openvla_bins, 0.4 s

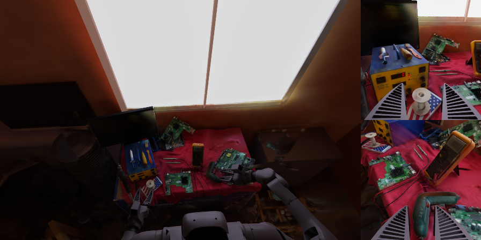R 277 373 1228, -62 20 76, 45 -71 55, 45. L -215 441 1133, 11 -49 87, 99 7 -9, 69. Camera 1324, -3 -63 -78

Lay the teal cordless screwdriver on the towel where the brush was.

done
